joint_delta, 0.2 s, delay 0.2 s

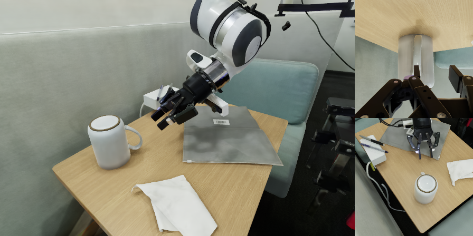R joints 33 44 -29 -121 123 118 -153, 599 177 101, 46 71 -53, -84 55 0, 45. Camera 350 491 353, 44 -73 -52, -86 -51 0

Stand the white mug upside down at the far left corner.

done
